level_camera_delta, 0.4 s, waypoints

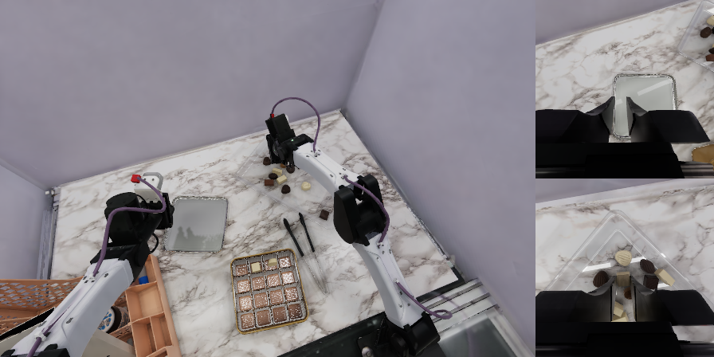R 35 734 549, -13 75 65, 98 0 21, 25. L -300 660 308, 1 53 85, 100 0 -1, 26. Camera 756, 0 85 52, 100 1 0

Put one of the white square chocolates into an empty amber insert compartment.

R500496500501500500475 L500500500500500500501
